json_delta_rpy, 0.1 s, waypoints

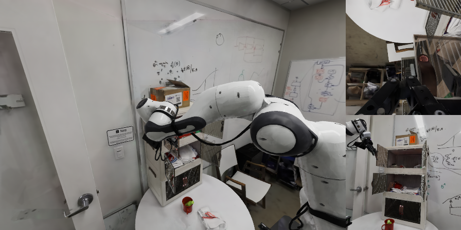R 617 164 687, 11 -54 -83, 98 18 1, 41. Camera -21 505 1105, 84 -44 -31, -47 -88 -2

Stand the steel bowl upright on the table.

{"arm": {"position": {"x": 4.0, "y": 5.1, "z": -0.4}, "rotation": {"roll": 1.6, "pitch": 0.9, "yaw": 1.2}, "grip": 0.46}}
